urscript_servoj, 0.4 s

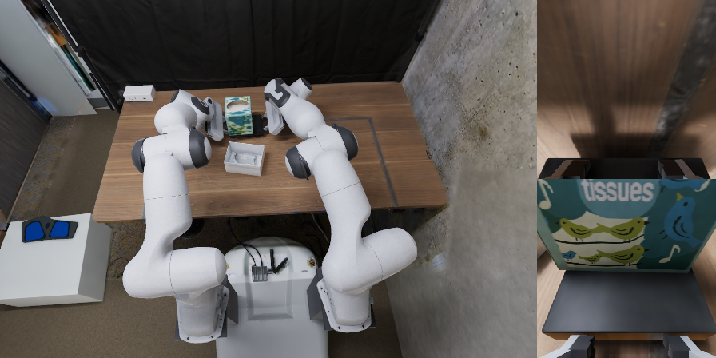R joints 19 68 -14 -59 62 118 -69, 743 -13 43, -3 64 -77, 100 4 0, 44. L joints 4 60 -4 -73 -46 124 -16, 734 171 41, 4 -64 -77, 100 5 0, 43. Camera -188 13 1119, 50 -2 -86, -6 -100 -1
servoj([0.3252, 1.1942, -0.2454, -1.0340, 1.0869, 2.0517, -1.2076]) # right
rq_move(110) # right
servoj([0.0752, 1.0544, -0.0721, -1.2719, -0.7956, 2.1696, -0.2804]) # left
rq_move(115) # left

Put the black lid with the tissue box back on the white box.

servoj([0.3431, 1.0781, -0.2413, -1.1263, 1.0643, 2.0352, -1.1811]) # right
rq_move(111) # right
servoj([0.0671, 0.9446, -0.0716, -1.3452, -0.7901, 2.1383, -0.3169]) # left
rq_move(111) # left
